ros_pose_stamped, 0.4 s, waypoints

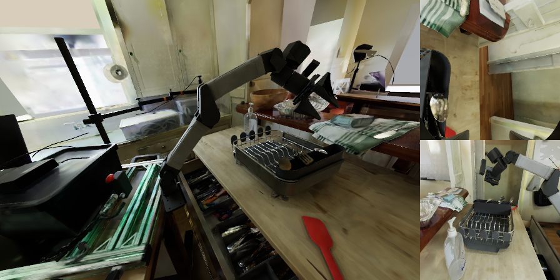R 484 -262 318, 45 -70 -55, -5 -64 77, 56. Camera 3 -467 452, 37 82 -43, 89 -45 -11
pose: {position: {x: 0.4842, y: -0.2616, z: 0.3182}, orientation: {x: 0.878, y: 0.078, z: 0.218, w: 0.420}}
gripper: {position: 0.0557}

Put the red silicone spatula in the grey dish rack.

pose: {position: {x: 0.4312, y: -0.3088, z: 0.2901}, orientation: {x: 0.874, y: -0.182, z: 0.227, w: 0.390}}
gripper: {position: 0.0554}
